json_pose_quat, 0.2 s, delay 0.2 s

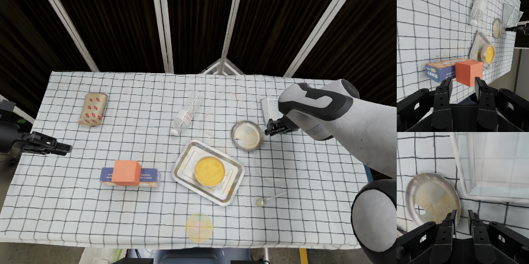R 571 -289 52, -1 33 -94, 2 -94 -33, 18. L 407 390 240, 1 -73 -68, 2 -68 73, 35. Camera 226 23 843, 39 -3 -92, 3 -100 4
{"right": {"position": [0.571, -0.289, 0.052], "rotation": [0.169, -0.986, -0.010, 0.002], "gripper": 0.018}, "left": {"position": [0.407, 0.390, 0.240], "rotation": [0.400, 0.916, 0.010, 0.000], "gripper": 0.035}}

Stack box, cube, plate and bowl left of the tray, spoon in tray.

{"right": {"position": [0.572, -0.278, 0.033], "rotation": [0.169, -0.986, -0.012, 0.002]}}
